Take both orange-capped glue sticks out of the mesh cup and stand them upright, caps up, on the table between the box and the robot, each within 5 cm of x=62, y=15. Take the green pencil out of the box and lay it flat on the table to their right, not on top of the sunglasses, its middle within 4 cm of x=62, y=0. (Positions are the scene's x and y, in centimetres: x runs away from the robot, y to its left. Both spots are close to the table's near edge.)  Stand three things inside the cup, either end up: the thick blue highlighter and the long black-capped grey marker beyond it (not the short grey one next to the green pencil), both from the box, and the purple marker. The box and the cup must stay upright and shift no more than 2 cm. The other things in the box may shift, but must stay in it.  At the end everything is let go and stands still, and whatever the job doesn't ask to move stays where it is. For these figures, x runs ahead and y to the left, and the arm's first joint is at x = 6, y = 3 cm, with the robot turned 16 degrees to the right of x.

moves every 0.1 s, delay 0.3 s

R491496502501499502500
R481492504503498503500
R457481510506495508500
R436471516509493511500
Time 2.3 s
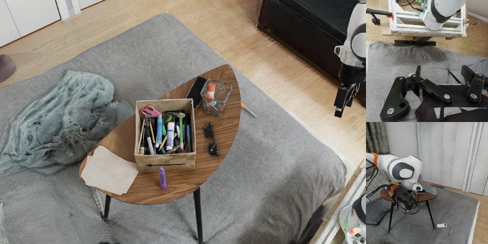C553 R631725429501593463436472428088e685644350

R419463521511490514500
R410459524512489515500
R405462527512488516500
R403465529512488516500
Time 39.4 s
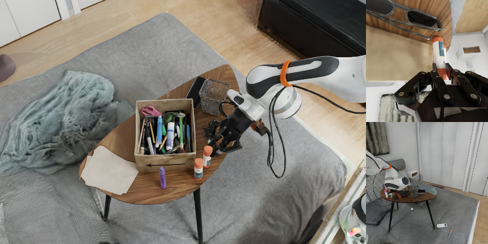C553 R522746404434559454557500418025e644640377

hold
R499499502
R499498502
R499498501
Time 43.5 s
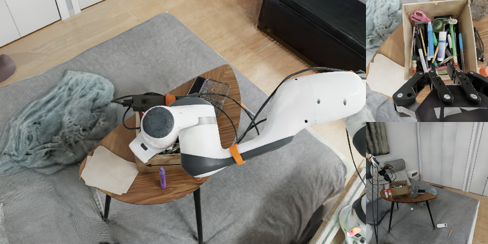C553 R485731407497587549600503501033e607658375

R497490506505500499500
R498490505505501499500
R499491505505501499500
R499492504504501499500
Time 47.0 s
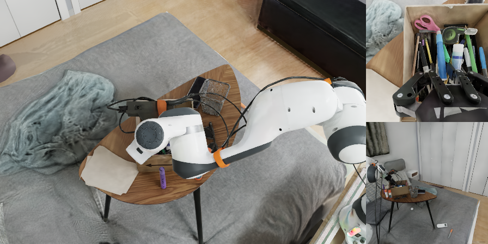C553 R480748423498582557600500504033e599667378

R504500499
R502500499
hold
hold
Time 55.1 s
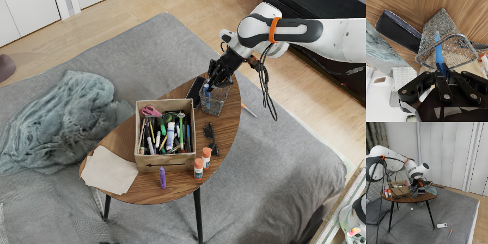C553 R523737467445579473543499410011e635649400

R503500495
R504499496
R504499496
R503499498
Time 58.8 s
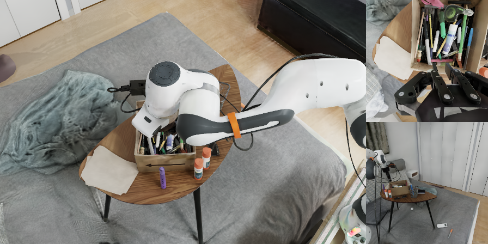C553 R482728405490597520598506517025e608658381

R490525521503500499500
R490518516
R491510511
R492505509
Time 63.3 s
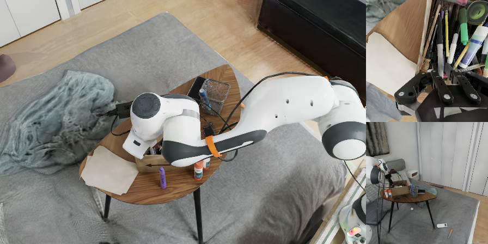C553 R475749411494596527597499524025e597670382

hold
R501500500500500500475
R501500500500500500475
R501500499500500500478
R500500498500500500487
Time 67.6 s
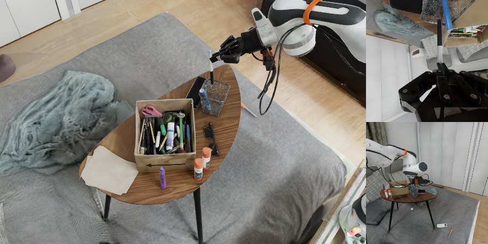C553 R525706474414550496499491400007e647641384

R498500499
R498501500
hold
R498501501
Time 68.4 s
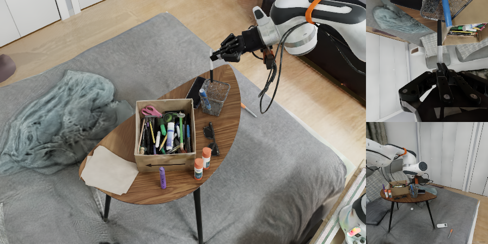C553 R525705474413549496501493400007e647641384

R498500502
R499500502
hold
hold
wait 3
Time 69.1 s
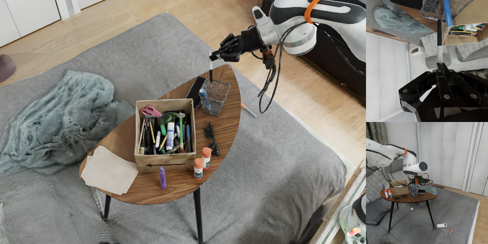C553 R524705474413549496501493400007e647641385

R500509500
R500518500
R500534500
R501548499
R502556499
R503559499500502498493
R503553500501502498493
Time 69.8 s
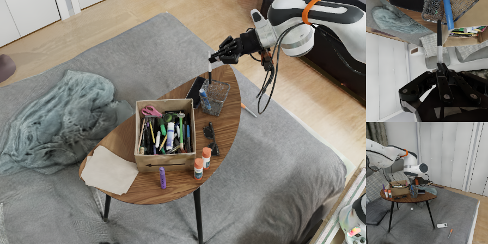C553 R524709474413549495502492400007e646642386

R504546500502503498493
R503535500502503498493
R504527499502503498493
R504520499502502498493
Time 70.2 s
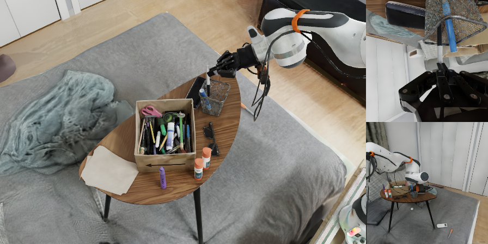C553 R523725474413548493503491400007e642644392

R504516499502502498493
R505512499502503498493
R505508499502503498493
R505506499502503498493
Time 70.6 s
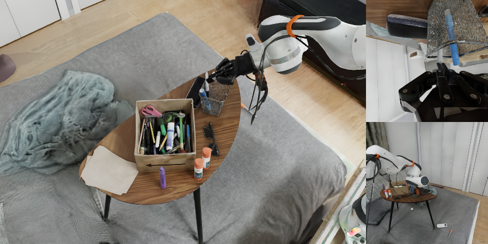C553 R523733474413548493503491400007e640646394

R505505498501502498493
R505505498501502498493
R505505498501502498493
R504505498501502498493
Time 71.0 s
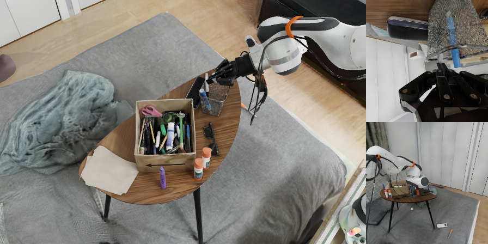C553 R523734475413548493503491400007e639646395

R503503497
R502500497
R502498497
R502496498
R502496498
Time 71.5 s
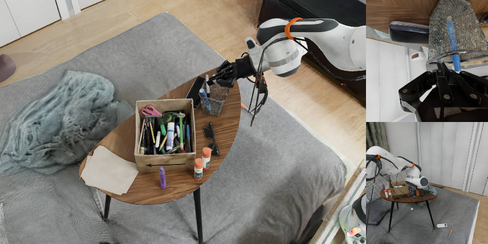C553 R524736475413550495501492400007e639646395

R501497499
hold
hold
hold
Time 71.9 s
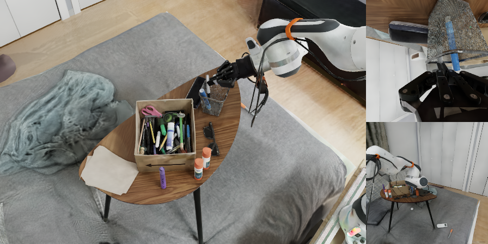C553 R524735474413550496501492400007e640645394

hold
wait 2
R499501501500500500514
R499501501500500500513
R499501501500500500513
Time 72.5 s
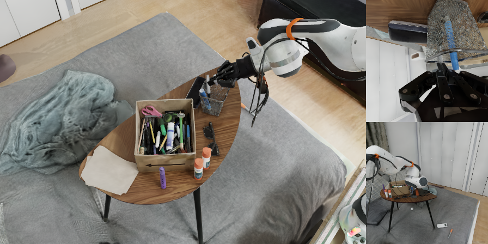C553 R524735474413550496501493400007e640645394

hold
hold
hold
hold
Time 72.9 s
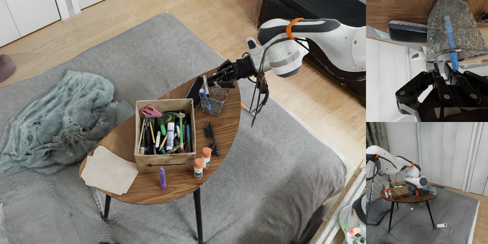C553 R524735474413550496501493400020e640645394

hold
hold
hold
hold
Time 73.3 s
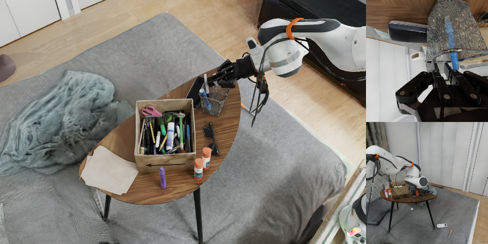C553 R524735474413550496501493400020e640645394

hold
hold
hold
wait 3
R506494501
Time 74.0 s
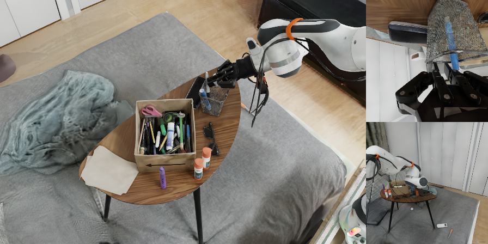C553 R524735474414550496501492400020e640645394

R513488502
R520477500
R526467497
R518469478500498496518
R508475458499497492518
R492485432499496487515
R480492415500497484506
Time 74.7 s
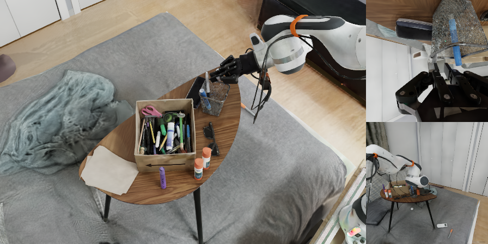C553 R527731477413550498499494400021e642644392

R474497406501497481500
R473498404502498480500
R475498407503498480500
R477498412503499480500
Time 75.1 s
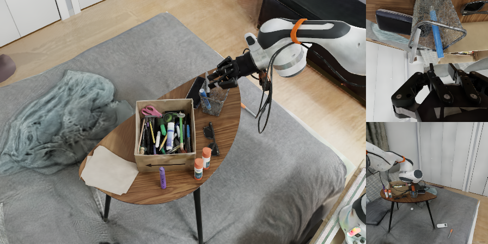C553 R522726461419558495502495400038e644641384

R477499415503499480500
R477500418503500481500
R475500420503500481500
R472498422503500481500
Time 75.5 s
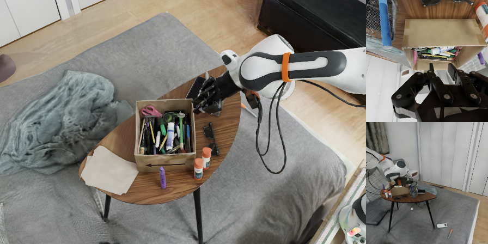C553 R509725432432573493507497400038e644640375

R471498428502500482500
R471500435501500483500
R476503454500501485500
R481504468500501487500
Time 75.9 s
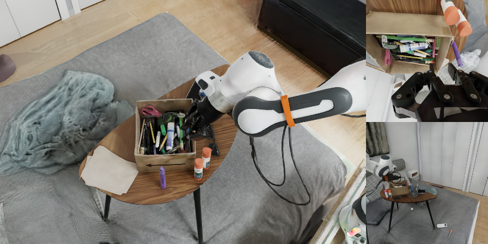C553 R500724404447585495509500400038e642640372

R487505483500502490500
R492505491501502491500
R497504498501502493500
R501504501501502494500
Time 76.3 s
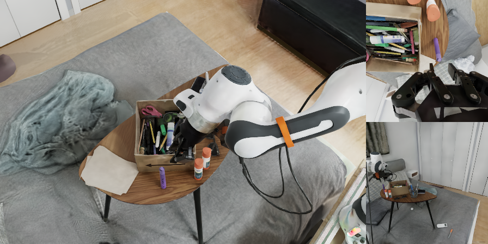C553 R493723387457590495511500401038e636642372

R504503503501502495500
R505503504501502495500
R506503504501502496500
R506503504501502496500
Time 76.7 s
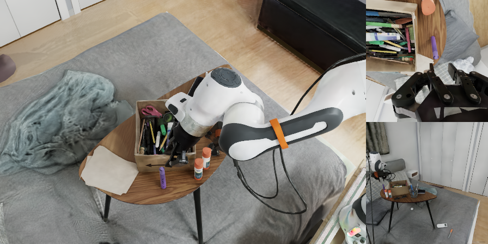C553 R490723384459591495511499401038e633643374

R505502503501502496500
R503501503
R501501502
hold
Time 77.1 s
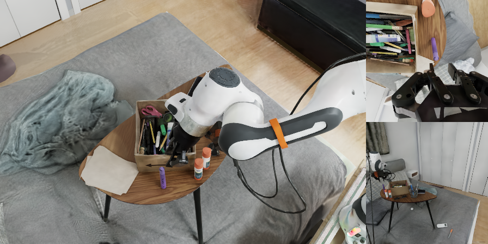C553 R491724385461592495510499401038e633643374

hold
hold
hold
hold
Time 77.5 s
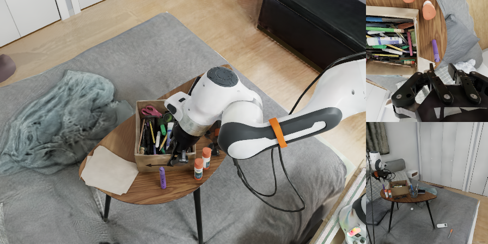C553 R491724385463593496509500400038e632643374

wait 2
R497507499
R494514499
R489524498
R485531498
R482530498
R482528499500500503500
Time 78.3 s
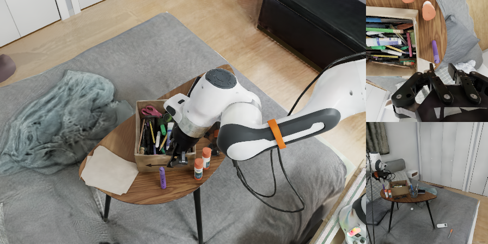C553 R491726385465593496509500400038e631644374

R484522499500500503500
R486517500500500504500
R487512500500500504500
R488509500500500503500
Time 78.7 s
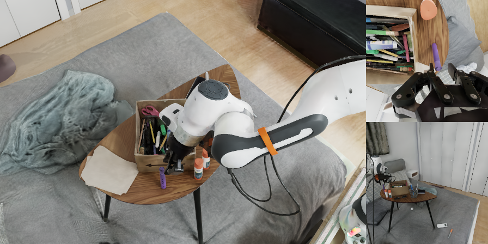C553 R489735384466594496510500400038e626646376

R491505500500500503500
R492502500500500503500
R493500501500500503500
R494499501500500503500
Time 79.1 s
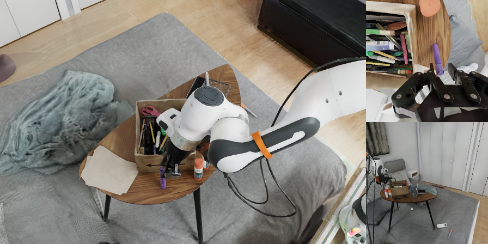C553 R487740384466594496510499400038e623647378

R494499501500500503500
R495499500500500503500
R496500500
R498500500
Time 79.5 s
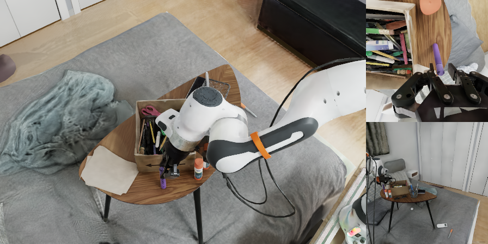C553 R486740384465594496510499400038e623648378

hold
hold
hold
hold
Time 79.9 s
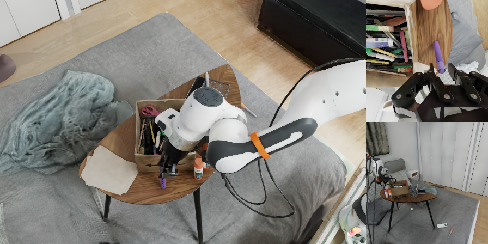C553 R484740384463593496510499400038e622648378

R502501499
R502501499
R502501499
R502501499
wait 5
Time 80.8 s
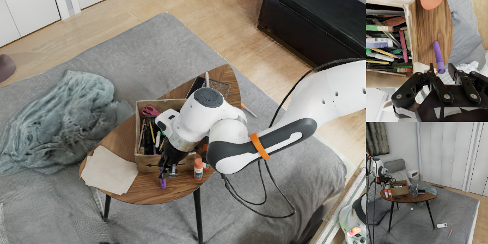C553 R484740384463593496510499400038e622648378

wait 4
R501499500500500500462
R501499500500500500462
R501499500500500500465
R501499500500500500474
R501499500500500500483
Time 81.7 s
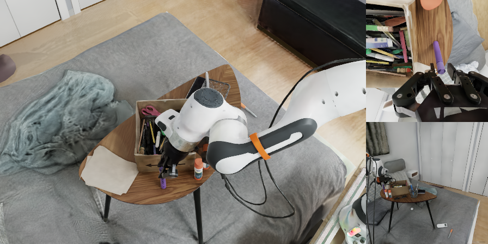C553 R484740384463593496510499400030e622648378

R500500500500500500484
R500491500500500500484
R500482500
R501463502
R503447504
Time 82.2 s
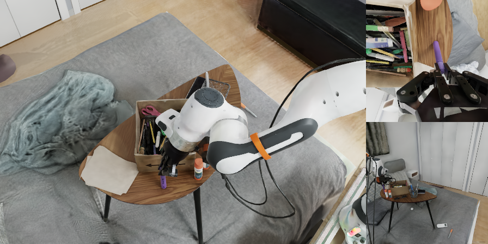C553 R485740384463593496510500400016e623648378

R507429510
R510417517
R517415529
R521419538499499497490
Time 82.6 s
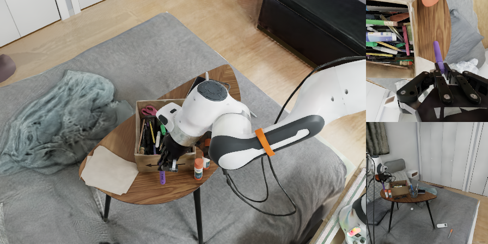C553 R485731385461592497510501400016e626646376

R529436553499498497490
R534451563499497497490
R539470572498497497490
R541482576498497497490
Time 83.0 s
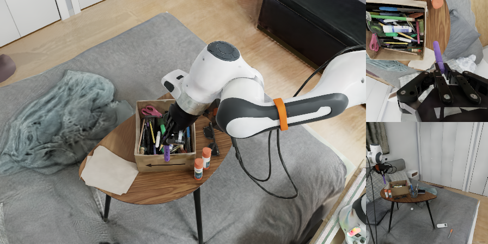C553 R490705393461592497510501400016e634643374

R543492577498497497490
R543497576498497497490
R544504574498497498490
R544509573498496498490
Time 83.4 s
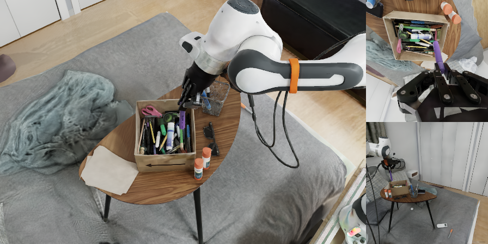C553 R502695415462592497512501401016e640641375

R544517571498496498490
R543524569498496498490
R537528563498497498490
R532530557498497498490
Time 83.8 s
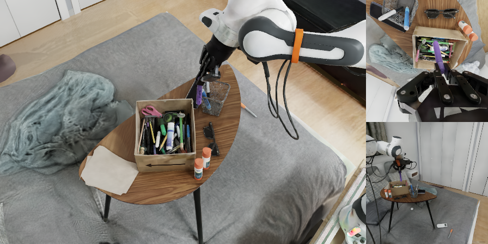C553 R515696440462593496514502401016e642641379

R522525543498497498490
R515520532498498498490
R508513521498498499490
R503508515
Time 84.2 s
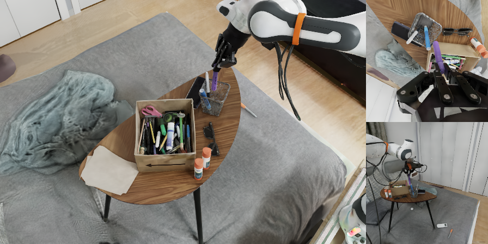C553 R528703460463593496516502401016e643641383

R500504510
R498502507
R497502505
R496501504
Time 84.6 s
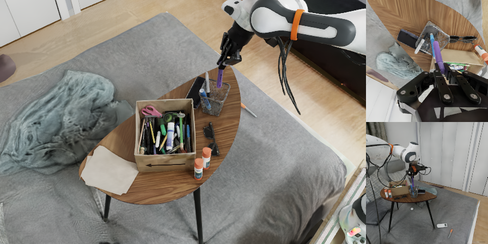C553 R533707466464593495517501402016e643642386

R496501504
R497500504
R498500503
hold
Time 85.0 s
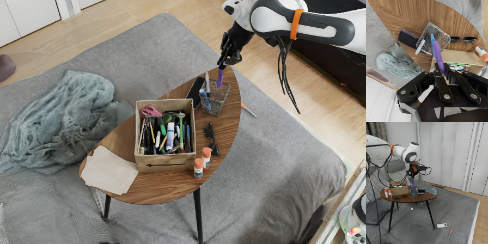C553 R533708467464593494518501402016e642642386

hold
hold
R501499499
hold
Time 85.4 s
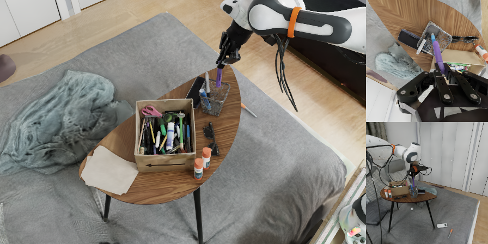C553 R532708468464593493518500402016e641643388

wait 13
R501509498
R501518498
R501535498
R499548499
R498556500
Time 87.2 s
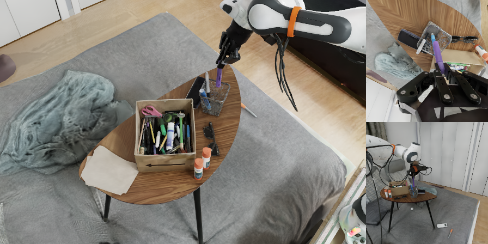C553 R532708468465593493518499402016e641643388

R496558501
R495553501
R493547501
R493536502
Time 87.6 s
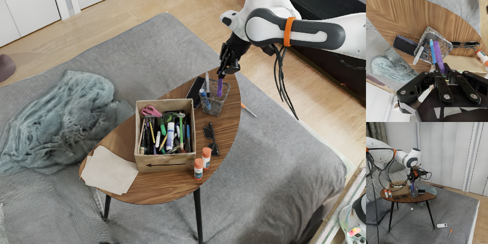C553 R533721467466594491518498402016e641643389

R492527502502500502490
R492520502502500502490
R492516502502500502490
R492511502503500502490
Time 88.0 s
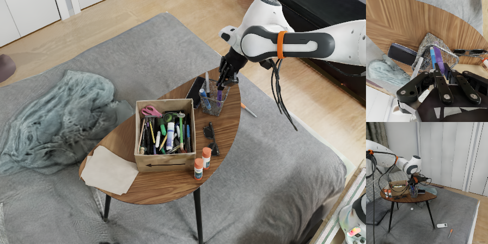C553 R534734466466594491518497402016e639644390

R492508502503500502490
R492505502503500502490
R492504502502500502490
R492504502
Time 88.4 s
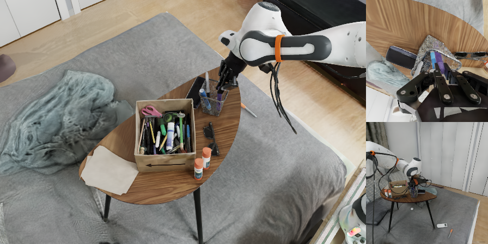C553 R534738466466594491518497402016e638645391

R493504503
R494504502
R496504501
R497502501
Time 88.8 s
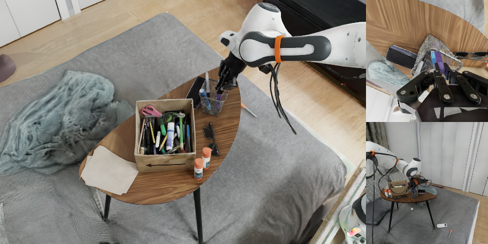C553 R533738466465593492518498402016e638645391

hold
hold
R500499501500500500514
R500499500500500500510
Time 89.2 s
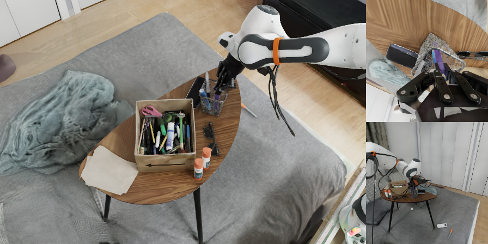C553 R532739467464593493518499402016e638645391

R500499500500500500510
hold
hold
hold
